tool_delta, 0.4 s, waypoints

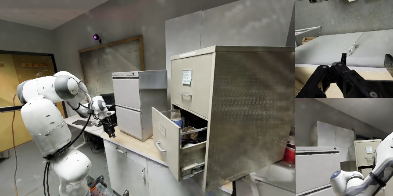R -312 516 867, 32 93 -19, -66 36 67, 66. Camera 690, -1 23 97, 100 5 0

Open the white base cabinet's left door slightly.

R476516552506486505494
